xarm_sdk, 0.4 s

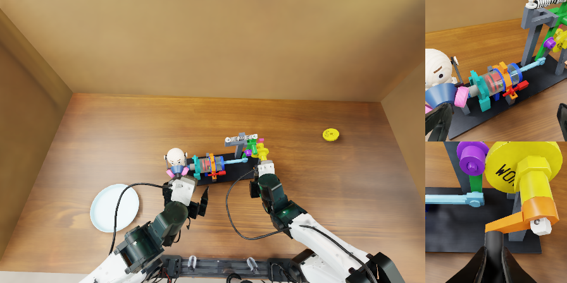R 311 -124 102, 78 13 -61, 16 -99 -2, 15. L 226 109 224, 85 -31 -42, -33 -94 2, 92. Camera 12 40 895, 49 1 -87, 3 -100 0
right.set_servo_cartesian([310.8, -123.7, 101.9, -178.4, -52.1, 7.7])
right.set_gripper_position(133)
left.set_servo_cartesian([226.3, 108.6, 223.9, 176.8, -65.2, -16.2])
left.set_gripper_position(825)

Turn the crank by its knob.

right.set_servo_cartesian([310.3, -111.3, 135.0, -176.5, -53.9, 6.2])
right.set_gripper_position(69)
left.set_servo_cartesian([226.3, 108.6, 223.8, 176.8, -65.1, -16.1])
left.set_gripper_position(829)
